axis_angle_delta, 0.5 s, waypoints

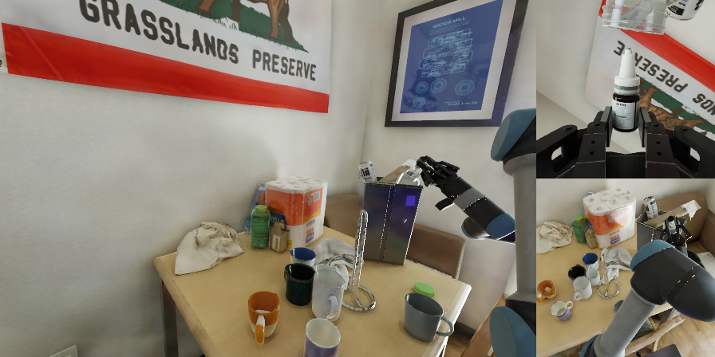R 477 -371 455, 82 -11 57, 38 84 -39, 24. Camera 196 585 540, 76 -61 -20, -62 -78 4

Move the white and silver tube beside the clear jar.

position: 1.5 -1.3 -1.9; rotation: -0.90 -0.42 0.11 0.1; gripper: 1.3
